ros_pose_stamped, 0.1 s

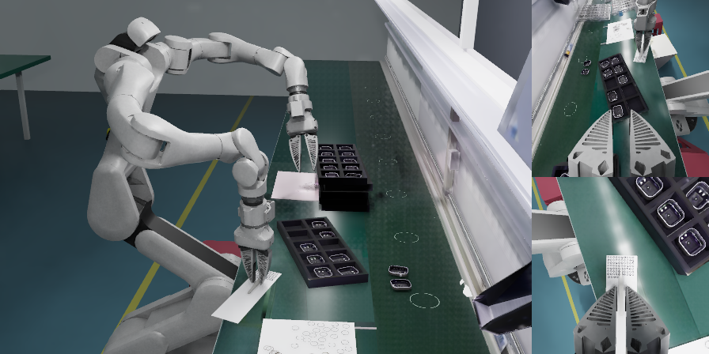R 361 -255 21, 3 10 -99, 95 -32 0, 19. L 472 158 204, 15 -50 -85, -98 1 -18, 38. Camera 542 -1766 870, -10 93 -34, 99 10 0
right_pose: {position: {x: 0.3612, y: -0.2553, z: 0.0208}, orientation: {x: -0.810, y: -0.584, z: -0.042, w: 0.033}}
right_gripper: {position: 0.0186}
left_pose: {position: {x: 0.4721, y: 0.1579, z: 0.2036}, orientation: {x: 0.659, y: -0.700, z: 0.245, w: 0.122}}
left_gripper: {position: 0.0379}

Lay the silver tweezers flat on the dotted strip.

right_pose: {position: {x: 0.3616, y: -0.2550, z: 0.0259}, orientation: {x: -0.810, y: -0.584, z: -0.042, w: 0.033}}
right_gripper: {position: 0.0199}
left_pose: {position: {x: 0.4721, y: 0.1580, z: 0.2035}, orientation: {x: 0.659, y: -0.701, z: 0.245, w: 0.122}}
left_gripper: {position: 0.0395}
